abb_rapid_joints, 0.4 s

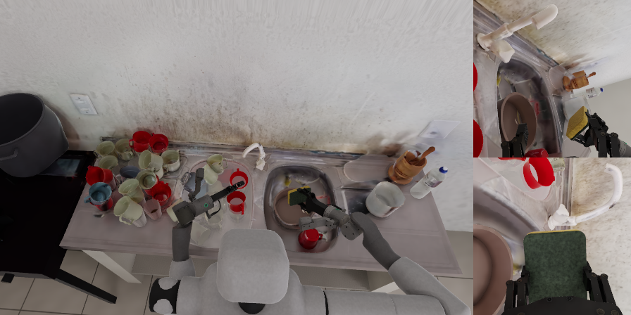R joints 98 89 -121 -117 -3 -11 6, 443 -205 258, 65 64 -42, 45 13 88, 59. L joints -4 0 -8 -119 -109 62 43, 454 57 295, 63 -75 -18, -16 -36 92, 72. Camera -117 42 1316, 57 2 -82, 7 -100 2
T_ROB_R: MoveAbsJ [97.7,88.9,-121.0,-116.5,-2.8,-11.4,5.6], vmax, fine, tool0;
T_ROB_R: g_MoveTo 58.7;
T_ROB_L: MoveAbsJ [-3.5,-0.1,-7.7,-118.9,-109.2,62.3,43.0], vmax, fine, tool0;
T_ROB_L: g_MoveTo 72.4;

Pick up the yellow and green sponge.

T_ROB_R: MoveAbsJ [86.6,70.4,-125.5,-115.5,-15.8,4.0,-32.7], vmax, fine, tool0;
T_ROB_R: g_MoveTo 48.1;
T_ROB_L: MoveAbsJ [3.8,0.5,-1.7,-114.9,-121.9,55.3,37.9], vmax, fine, tool0;
